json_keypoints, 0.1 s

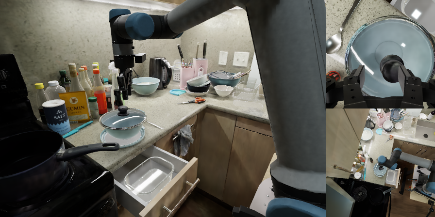R 657 -14 189, 0 0 -100, -57 82 0, 44. Camera 103 429 420, 58 -71 -39, -77 -63 0
{"arm": {"points": [657.7, -14.0, 308.7, 675.7, -40.4, 188.7, 639.0, 12.0, 188.7]}}

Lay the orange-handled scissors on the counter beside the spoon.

{"arm": {"points": [656.6, -41.9, 336.5, 675.7, -64.6, 216.7, 638.6, -19.7, 216.4]}}
